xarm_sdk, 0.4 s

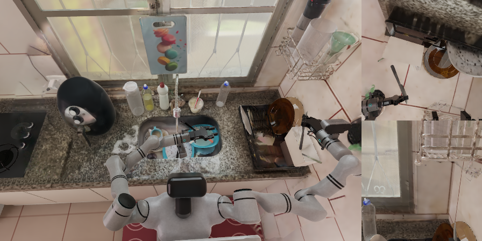R 381 -614 354, 92 -2 -40, 0 -100 5, 2. L 385 -182 230, 18 -98 1, 95 17 -27, 40. Camera -108 20 1150, 53 -3 -85, -5 -100 0
right.set_servo_cartesian([380.9, -613.5, 353.5, 172.8, -66.3, 6.8])
right.set_gripper_position(31)
left.set_servo_cartesian([384.9, -181.7, 230.4, -87.8, 74.3, -167.3])
left.set_gripper_position(528)

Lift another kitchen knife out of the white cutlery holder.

right.set_servo_cartesian([405.0, -564.5, 349.4, 177.5, -68.5, 7.0])
right.set_gripper_position(0)
left.set_servo_cartesian([386.5, -183.3, 232.4, -87.1, 71.1, -166.2])
left.set_gripper_position(526)
